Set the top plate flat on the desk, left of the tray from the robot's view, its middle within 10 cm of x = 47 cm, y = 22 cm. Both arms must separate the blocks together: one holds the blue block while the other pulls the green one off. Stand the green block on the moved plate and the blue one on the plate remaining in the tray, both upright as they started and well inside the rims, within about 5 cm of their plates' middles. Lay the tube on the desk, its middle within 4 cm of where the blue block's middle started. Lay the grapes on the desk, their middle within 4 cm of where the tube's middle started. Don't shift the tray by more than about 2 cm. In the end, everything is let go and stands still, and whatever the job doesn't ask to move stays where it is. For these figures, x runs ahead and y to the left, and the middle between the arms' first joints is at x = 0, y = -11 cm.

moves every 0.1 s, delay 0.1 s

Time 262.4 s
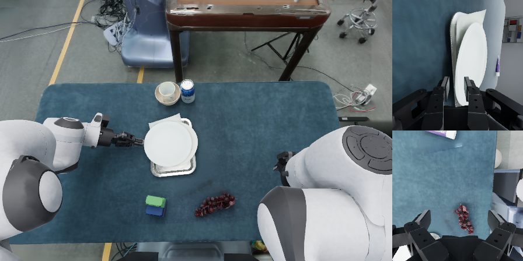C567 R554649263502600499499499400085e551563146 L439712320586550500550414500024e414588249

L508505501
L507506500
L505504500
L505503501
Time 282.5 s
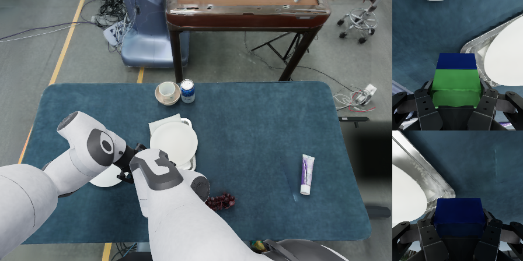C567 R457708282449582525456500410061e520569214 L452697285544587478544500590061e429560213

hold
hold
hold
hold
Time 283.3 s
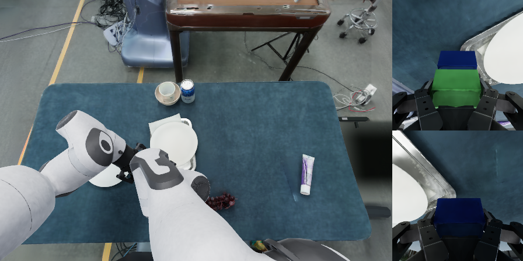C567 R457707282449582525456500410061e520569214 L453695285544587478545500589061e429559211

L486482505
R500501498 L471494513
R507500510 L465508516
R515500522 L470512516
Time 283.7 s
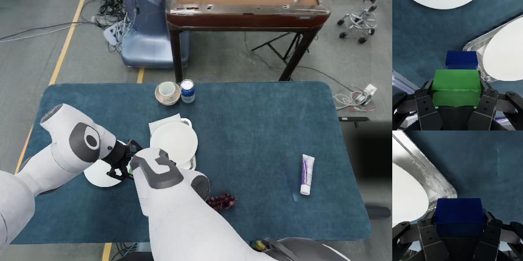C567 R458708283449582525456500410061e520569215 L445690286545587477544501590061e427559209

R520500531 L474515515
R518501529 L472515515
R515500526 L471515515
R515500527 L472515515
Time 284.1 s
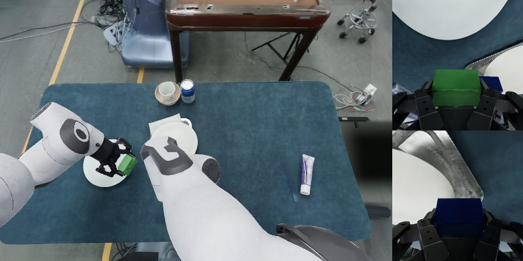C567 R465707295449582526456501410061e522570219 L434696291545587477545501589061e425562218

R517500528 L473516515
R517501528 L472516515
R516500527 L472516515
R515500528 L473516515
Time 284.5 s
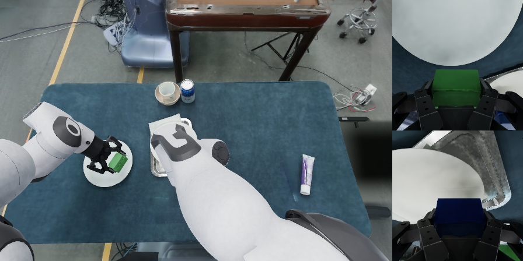C567 R473707307449582526456501410061e524572223 L422703295544587477545501589061e424567226

R508500516 L484509511
R507504513 L488510510
R507507512 L489512509
R510508517 L484517509
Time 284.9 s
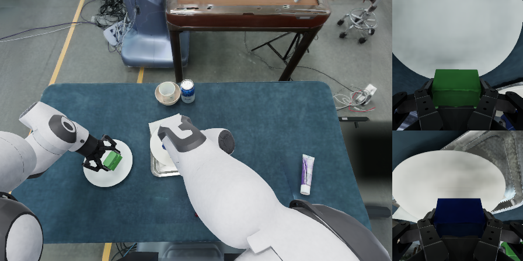C567 R477708315449582525456500410061e525574226 L415708298545586476545501589061e422571232

R506504510 L490510507
R500506502 L495506507
R497508499 L497506506
R500511501 L495510506
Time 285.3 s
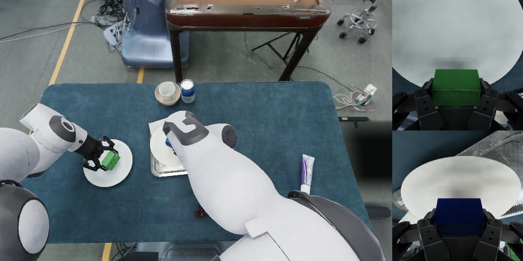C567 R479711318449582525456500410061e525577229 L412712299545586476545501589061e421574236

R501509502 L495510506
R500506502 L496507506
R499506500 L496506505
R499507501 L495507505
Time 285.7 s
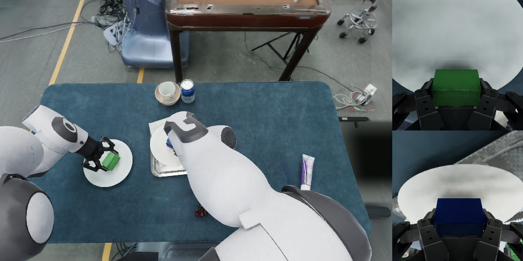C567 R479715319449583525456500410061e524579231 L411716299545586476545501589061e420576239

R500506501 L496507506
R500503501 L497504506
L498501505
L498499505
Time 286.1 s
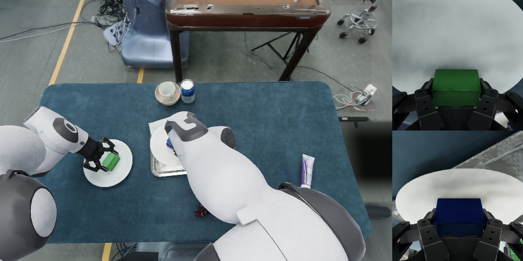C567 R479716319449582525456500410061e523580232 L410718300545586476545501589061e420577240

L498500504
L499500504
L499500504
L499500503
hold
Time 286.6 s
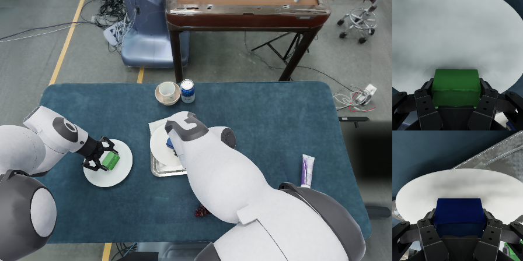C567 R479716319449582525456500410061e524580232 L410718300545587477545501589061e420577240

hold
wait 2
R500501500500500500524 L500500500500500500524
R500501499500500500524 L500499500500500500524
R502498499500500500524 L498497501500500500524
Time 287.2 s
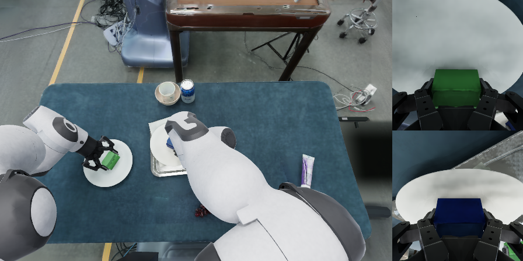C567 R479716319449582525456500410064e524580232 L409718301544587477545501590064e420577240

R503494498500500500518 L497494501500500500517
R516475493500501500509 L485474504500500499508
R528460485499502500500 L474456506
R531464485498504500500 L468455502
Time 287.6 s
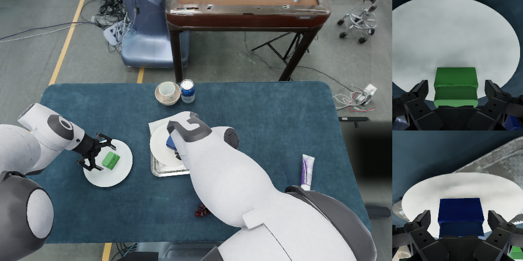C567 R484712318450583526455500411085e526577230 L406712303545587478544499590085e419576239

R524480488497504500500 L472469494
R518496492497504499500 L479484492
R523496491497507498500 L477482492
R531492490496510498500 L474477490
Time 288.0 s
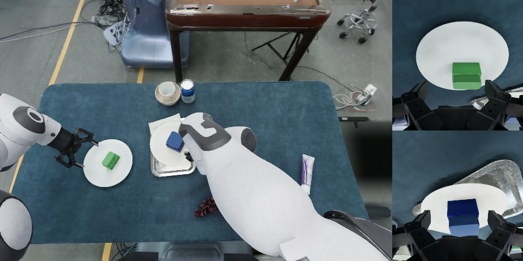C567 R494705314452584526448497414085e532569223 L394700301545586478544500590085e416572233

R534494488495510498500 L472478488
R533496489495510498500 L474480489
R533497490495511498500 L474480490
R531497489495510498500 L473478489
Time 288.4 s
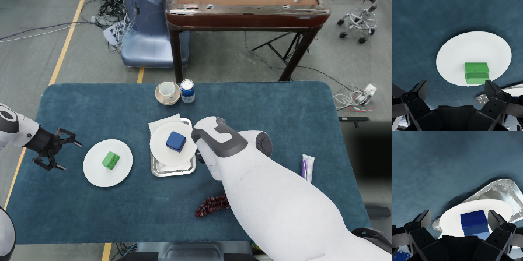C567 R509703310459587527435494424085e536566219 L383691297545586478544500590085e413570230

R519496493498506499500 L483486492
R515497495498505499500 L487483495
R515497494498506499500 L486478496
R521497493497507498500 L478468493
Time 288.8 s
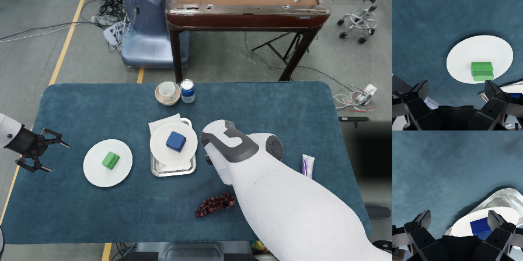C567 R518703307464589528428492432085e538564216 L375684295545586478545499590085e411569227

R515496495498504499500 L484477493
R513497495498504499500 L492479496
R516498494497506500500 L494475500
R522497492497507499500 L489463499
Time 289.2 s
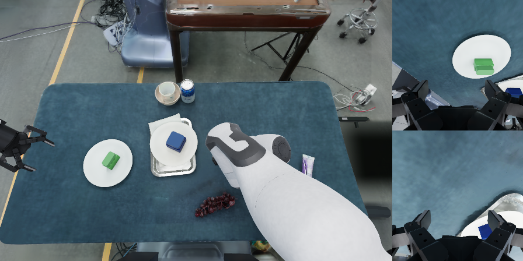C567 R525703306468591527422491438085e540563215 L370674293545586478545499590085e410567224

R515496495498504499500 L491472497
R518497493497506499500 L497492497
R526498491496510499500 L501504499
R536496488495511498500 L501502500
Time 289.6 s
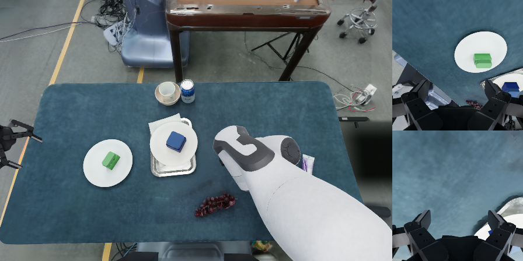C567 R533703303472592526416489447085e543562213 L367665293545586478545500590085e410566222

R534495489495511498500
R531496489495510498500
R531498489495510498500 L500501498
R533497489495511498500
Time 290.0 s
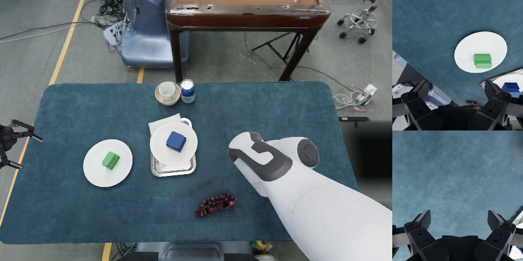C567 R548702299479595523408489462085e547561210 L367665293545586478544500590085e410566222

R533496490495511498500
R532497489495510498500
R532497489495511499500
R532497489495511499500
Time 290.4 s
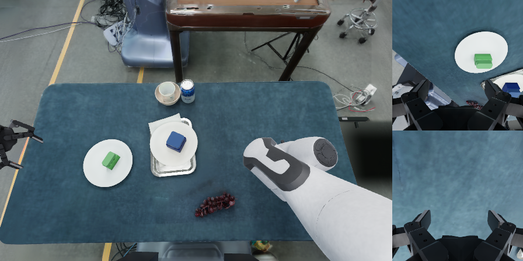C567 R563702295486597519403490479085e550560208 L367665293545586478544500590085e410566222

R531497490495510498500
R531497490495510498500
R531497490495511498500
R532497490495511499500
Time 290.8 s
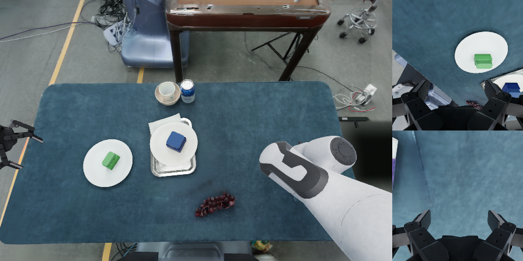C567 R577702291491599514400492496085e554559207 L367665293545586478544500590085e410566222

R532497490495511498500
R532498490495511498500
R532498490495511498500
R532499490495510498500
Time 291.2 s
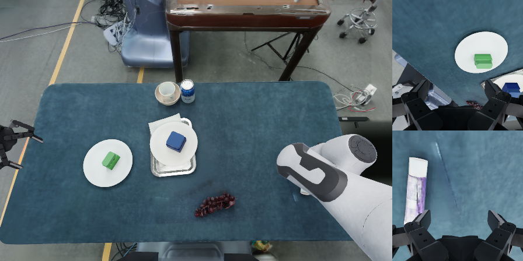C567 R592701287496600508401495513085e556559208 L367665293545586478544500590085e410566222

R533499491495510498500
R518500495497506499500
R514503496497504499500
R514505496498505499500
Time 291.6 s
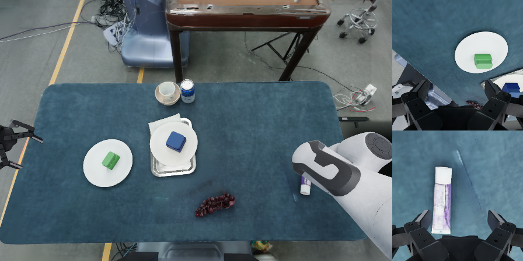C567 R603701284499600503403498525085e557561211 L367665293545586478545500590085e410566222

R520506494497506499500
R512502498499504500500
R503504500
R502508499
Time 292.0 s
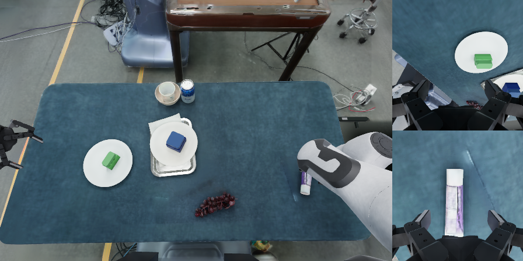C567 R609703283500600500405500531085e557562215 L367665293545586478545500590085e410566222

R505511498
R504508500
R502505502e505502503
R502505500e505502502
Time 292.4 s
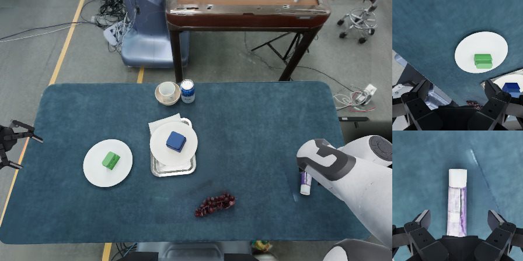C567 R611707282500600500405500531085e557564218 L367665293545586478545500590085e410566222

R504505498
R503505500
R500503502
hold
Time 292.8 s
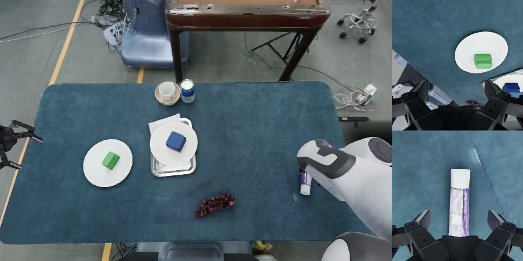C567 R612709282500600500405500531085e558565220 L367665293545586478545500590085e410566222

hold
R499498501
R499498501
hold
hold
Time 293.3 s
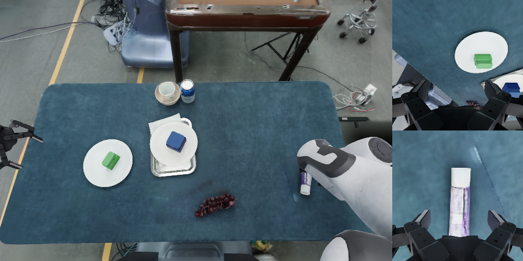C567 R612709282500600500405500531085e558565220 L367665293545586478545500590085e410566222

hold
hold
R499509500499501500481
R499516500499501500481
R500519500500501499484
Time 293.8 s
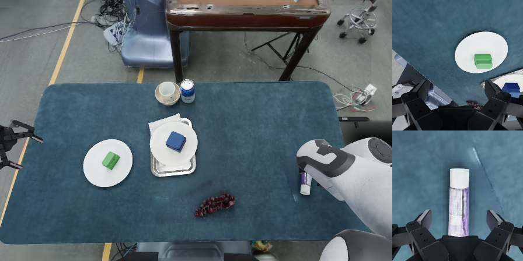C567 R611711282500600500405500532077e558566221 L367665293545586478545500590085e410566222

R502510502500500499493
R501506501
R501507501
R501510500
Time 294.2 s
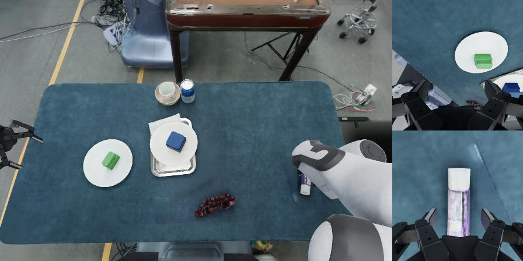C567 R611716282500600500405501532066e558568225 L367665293545586478545500590085e410566222

R501509501
R500507501501501500500
R501507501
R501508500
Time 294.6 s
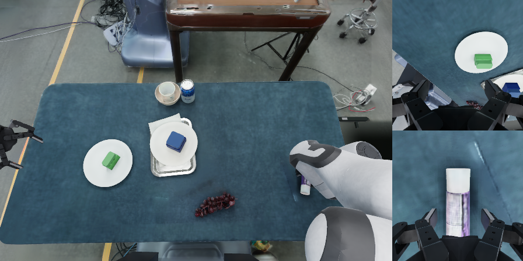C567 R611719282500600500406500533066e558570228 L367665293545586478545500590085e410566222

R501505500
R501502501
hold
hold
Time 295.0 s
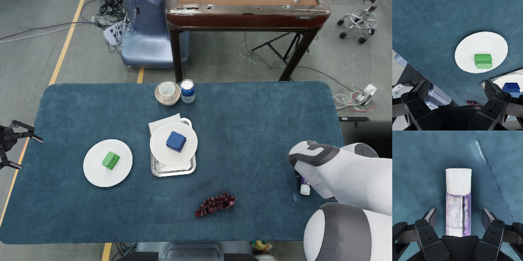C567 R611720282501600500406501533066e559571229 L367665293545586478545500590085e410566222

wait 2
R500500501499500501460
R500500500499500501460
R501500500500500500460
R501500499500500499460
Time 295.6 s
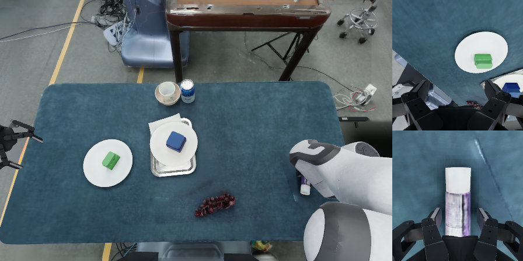C567 R611720282500600500406500533049e559571229 L367665293545586478545500590085e410566222

R500500499500500500460
R499500500500500500464
R499500500500500500467
R499500500500500500467
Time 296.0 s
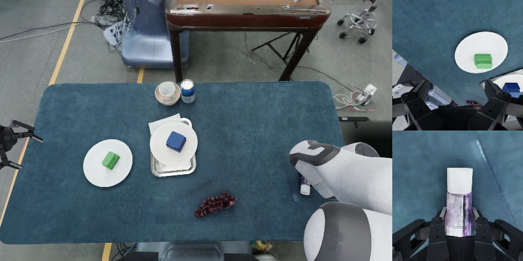C567 R612720282500600500406500533034e558570228 L367665293545586478545500590085e410566222

R499500500500500500467
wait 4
R494477499500498500490
R489453498500495500490
R477445496500493501490
R471457492500492501490
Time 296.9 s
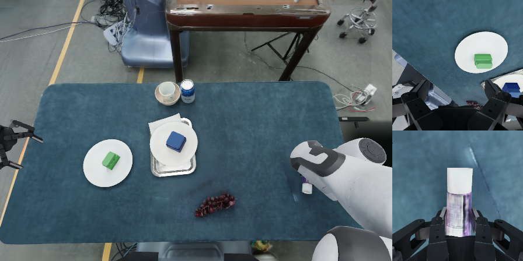C567 R607709282500600500404500528034e557565219 L367665293545586478545500590085e410566222

R471480492499492499490
R469489495500492499490
R470495494500492500490
R470498494500492500490
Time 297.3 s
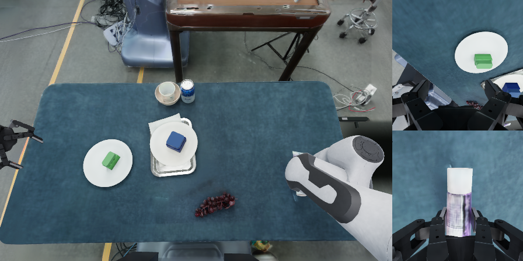C567 R594700279500600499401500515034e559558202 L367665293545586478545500590085e410566222

R469499495501492500490
R468500496501492499490
R468500495501492499490
R468500495500492500490
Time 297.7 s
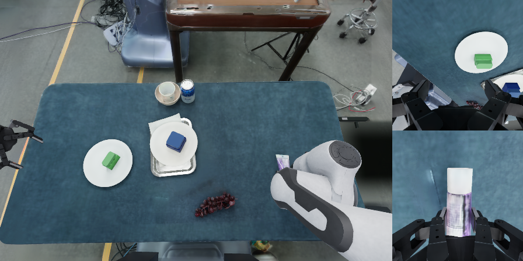C567 R580700276500600499400500502034e561557195 L367665293545586478545500590085e410566222

R469499495501493500490
R468499496501493500490
R468499495501492500490
R468500496500492500490
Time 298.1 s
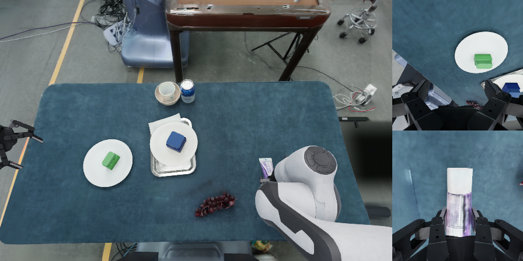C567 R565700273500600500401500490034e561556191 L367665293545586478545500590085e410566222

R469500496500492500490
R468500496501492500490
R468500496501492500490
R467499496501492500490
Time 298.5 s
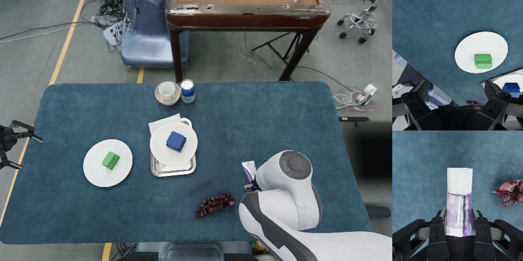C567 R551701270500600500403500477033e559556190 L367665293545586478545500590085e410566222

R468499496500493500490
R468499496500493500490
R467500496500492501490
R466500496500492501490
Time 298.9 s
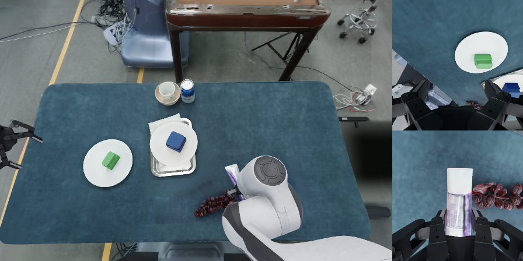C567 R537701267501600500406501465033e557556190 L367665293545586478545500590085e410566222

R467501496500492500490
R468501497500492500490
R467501498500493500490
R466500498500493501490
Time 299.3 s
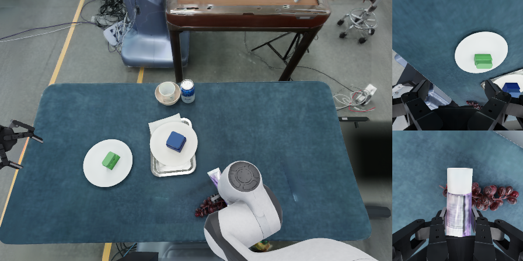C567 R523701264501600499411500454033e554556191 L367665293545586478545500590085e410566222

R467501497500492500490
R467501497501492500490
R467501497501492500490
R466500497500492501490
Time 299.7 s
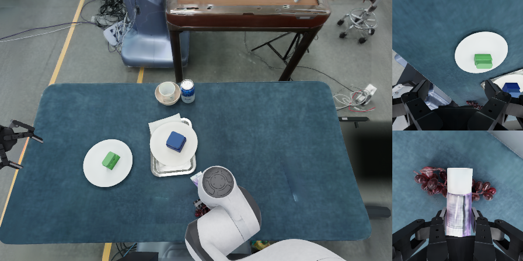C567 R509702262501600500418501443033e549556193 L367665293545586478545500590085e410566222

R466500497499492501490
R466500498500492500490
R467501497500492500490
R466501497500493500490
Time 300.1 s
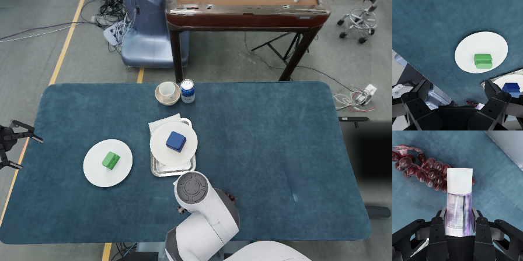C567 R494702259501600500426501433033e543557195 L367665293545586478545500590085e410566222

R467501497499493500490
R466501497500492500490
R466502497500492501490
R466504497500492501490
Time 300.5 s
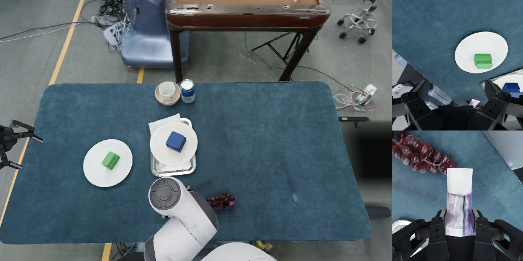C567 R480702256501600500435501424033e536558197 L367665293545586478545500590085e410566222

R468510498500493500490
R469514499500494500490
R482510500500497500490
R489513502
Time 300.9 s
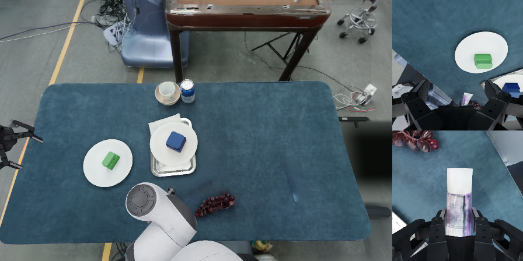C567 R468707254501600500442501418033e527561200 L367665293545586478545500590085e410566222

R493515502500499501490
R490520501
R493512502
R496506503
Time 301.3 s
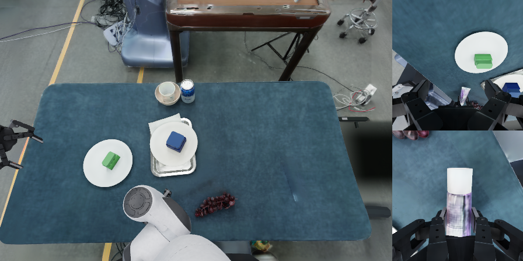C567 R465714253501600500444500417033e521564204 L367665293545586478545500590085e410566222

R497506503
R497510502e495506510
R496510502e495506510
R497507504
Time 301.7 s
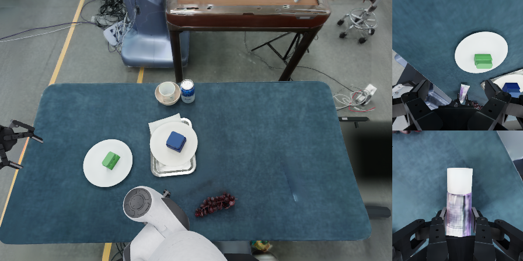C567 R463717253500600500444500417033e519566206 L367665293545586478545500590085e410566222

R498506503
R497507502
R497507502
R497503502
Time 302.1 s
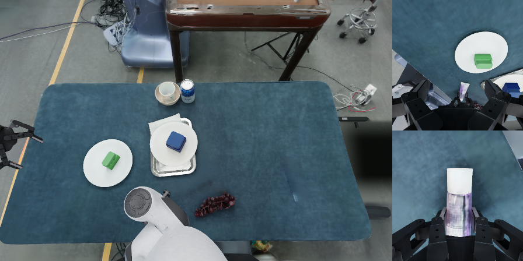C567 R463720253500600500444500417033e517568208 L367665293545586478545500590085e410566222

R498501502
R498501502
R498501502
R498501502
R498501502
R499501502
R499501502
hold
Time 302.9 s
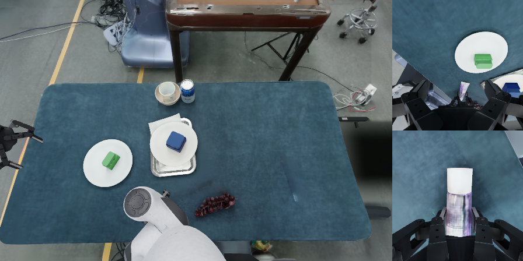C567 R462720253500600500443500418033e517568208 L367665293545586478545500590085e410566222

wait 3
R500501501500500500540
R500500501500500500540
R501497501500500500540
R502493500500500500538
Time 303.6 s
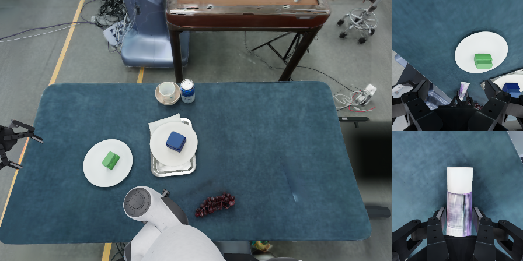C567 R462720254500600500443500418046e517568208 L367665293545586478545500590085e410566222

R505470499500498500530
R509451499499496499522
R521453501499491499513
R531472503500486499500
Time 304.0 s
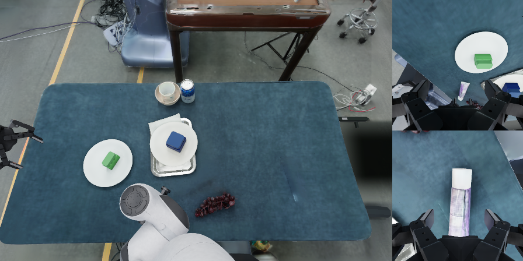C567 R464707254500600500448500415078e524563203 L367665293545586478545500590085e410566222

R537495504500484499500
R535497503500484500500
R533494503500484500500
R534495503500484500500
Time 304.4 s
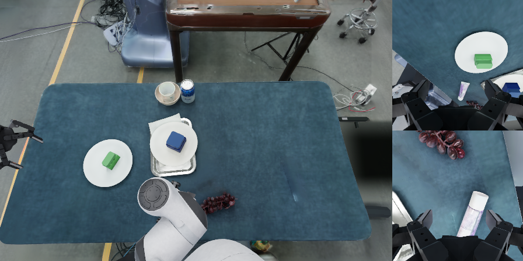C567 R477703256501600500469500405080e534559198 L367665293545586478545500590085e410566222

R534497502500483500500
R534497502500483500500
R534496500500484500500
R534495500500484500500
